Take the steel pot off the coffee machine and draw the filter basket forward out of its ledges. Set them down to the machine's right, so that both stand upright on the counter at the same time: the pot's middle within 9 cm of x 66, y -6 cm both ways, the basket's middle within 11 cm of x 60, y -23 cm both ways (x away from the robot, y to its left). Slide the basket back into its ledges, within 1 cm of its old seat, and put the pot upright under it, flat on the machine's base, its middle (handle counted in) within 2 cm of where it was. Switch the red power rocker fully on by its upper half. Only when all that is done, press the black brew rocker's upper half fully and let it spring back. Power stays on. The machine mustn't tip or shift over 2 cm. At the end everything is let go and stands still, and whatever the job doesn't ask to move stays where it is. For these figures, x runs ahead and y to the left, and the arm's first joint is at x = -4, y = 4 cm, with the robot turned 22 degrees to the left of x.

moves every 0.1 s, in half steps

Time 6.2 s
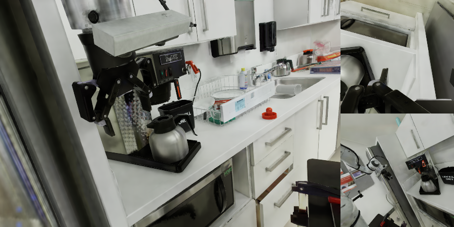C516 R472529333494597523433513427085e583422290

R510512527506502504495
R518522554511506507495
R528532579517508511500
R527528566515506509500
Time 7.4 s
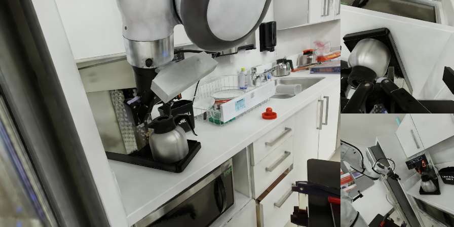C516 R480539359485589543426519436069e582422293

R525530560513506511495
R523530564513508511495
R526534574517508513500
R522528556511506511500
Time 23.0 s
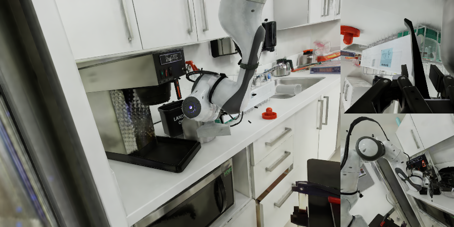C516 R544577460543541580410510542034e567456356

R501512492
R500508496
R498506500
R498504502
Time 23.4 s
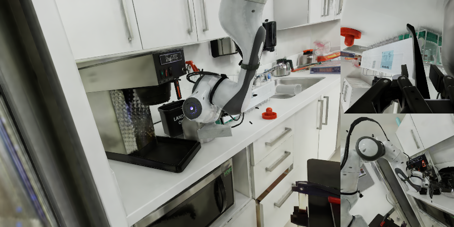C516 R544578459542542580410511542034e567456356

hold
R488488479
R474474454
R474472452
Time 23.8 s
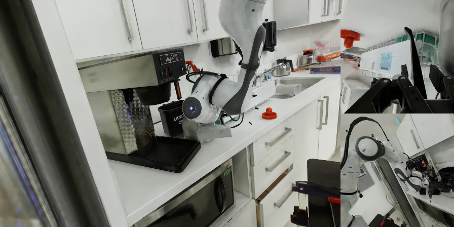C516 R542578456541544580409511541034e567455355

R475456444500494500500
R479442442498490500500
R483430442492478501500
R485420443486468503500
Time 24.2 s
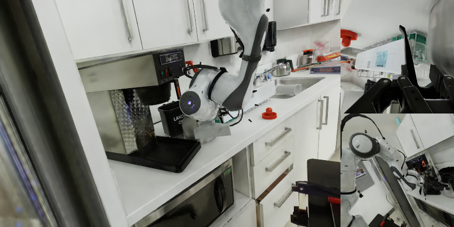C516 R537574449535548581407511534034e568449350

R490414449482460505506
R498410454482454505506
R502410454480452504508
R502412452480452504500
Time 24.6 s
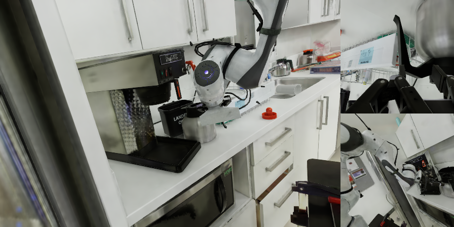C516 R534563443515559580401509512041e575437339

R499424458484458503500
R497434464488464503500
R497444468492468501500
R494452471492470501500
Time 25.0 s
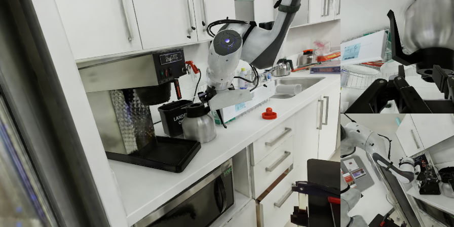C516 R533555438498566575401507492042e581431330

R491444467490464501506
R487434463488458503506
R483424459488454503507
R479418460490452501500
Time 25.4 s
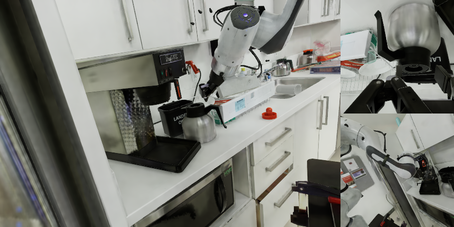C516 R530547431481572567405503470050e583428325

R475418462492454501506
R469422461494456502500
R461428461496458502506
R457432462498460504500
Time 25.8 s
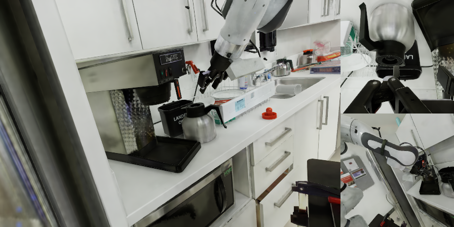C516 R526538424468575557414501449055e585426321

R451430456500458504507
R446422447502450504500e561498493
R435410436504442504507e561498493
R423400430503438506500e555500494
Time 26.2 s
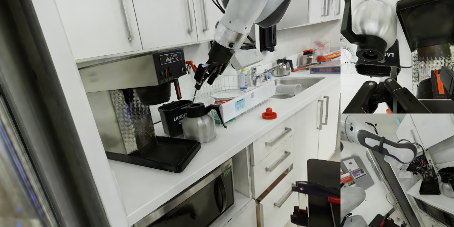C516 R520532414457577547427501432064e589426319

R434410448505450508500e546500496
R454426478505468508500
R477450506505488508500
R491466517505496506500
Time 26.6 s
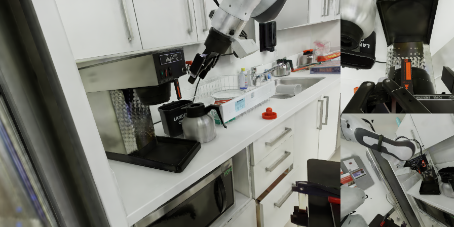C516 R514525407449577539440500420066e593425318

R492470519505500506500
R492472521503502506500
R494474522503502506500
R494478520504502504500
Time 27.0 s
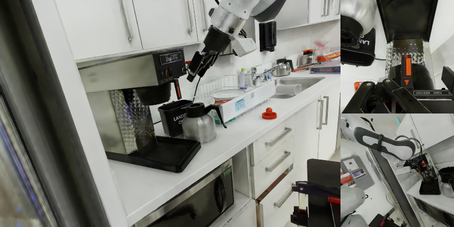C516 R513523408447575539440500420066e593426318

R497484514
R499492508
R502498504
hold
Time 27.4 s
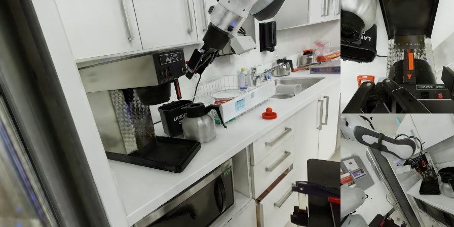C516 R513521410447574540440500420066e594426319

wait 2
R479520512505500506500
R458536525509502513500
R450542526511502515500
R434554523510500521500
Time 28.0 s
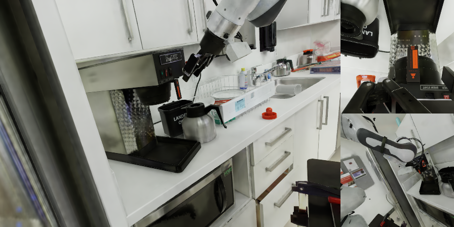C516 R509523414445570545438502421066e598428323

R432558523510498521500
R442552519508496519500
R442546517505496514500e565566590
R446538520503496510500
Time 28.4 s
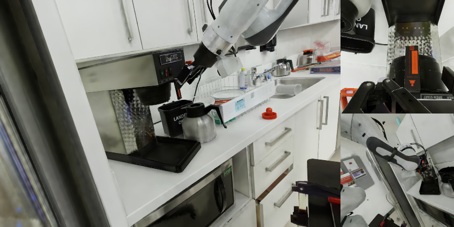C516 R502528417440565548438501421066e606434332

R448532520503498508500
R455526516502498506500
R457516517
R463512515
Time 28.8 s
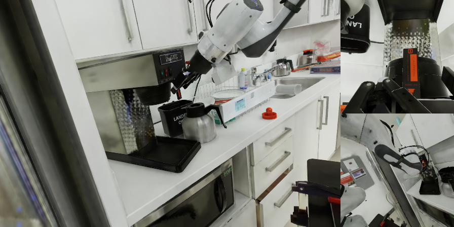C516 R497532420437562547440499420066e609440340

R467510515
R469510515
R471510514
R471512514
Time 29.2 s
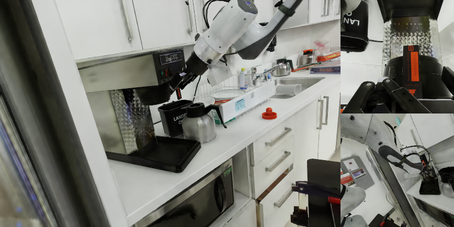C516 R495532421437562547440499420066e608441343

R473512512
R477512508
R482510505
R486510503
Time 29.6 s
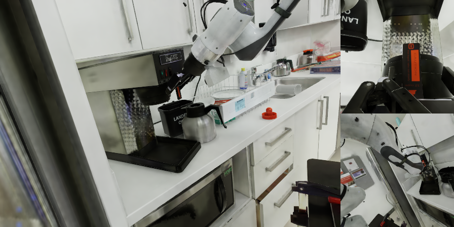C516 R493533423437562547440499420066e606441344

R488510501
R490510501
R488510501
R490510499
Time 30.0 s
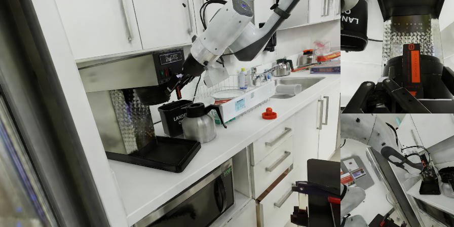C516 R492533423437562547440499420066e606442344

R492506499
R496504500
hold
hold
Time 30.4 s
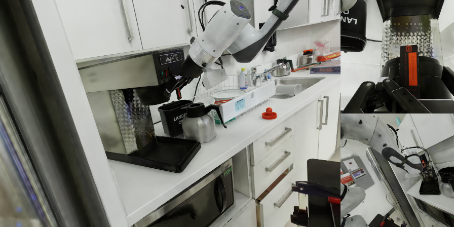C516 R491534423437562548439500421066e605442345

hold
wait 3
R500498500500500500460
R500498500500500500460
R500498498500500500460
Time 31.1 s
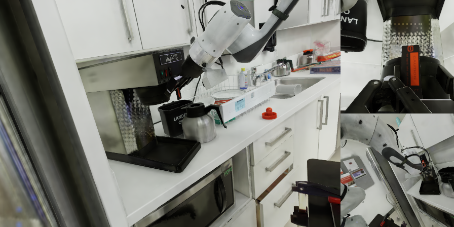C516 R491534423437562548439500421049e605442345

R500498498500500500460
R500500498500500500460
R500500498500500500465
R500500498500500500475
